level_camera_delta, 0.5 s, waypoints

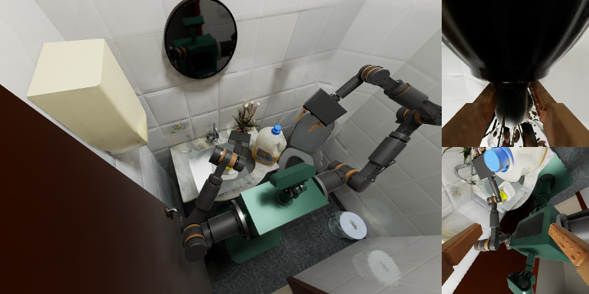R 395 596 487, -53 82 -21, 77 36 -53, 72. L 159 942 722, 26 16 95, -96 0 26, 29. Camera 1071, 0 86 51, 100 0 0

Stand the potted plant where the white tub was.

R500500500500500500500 L500500500500500500499
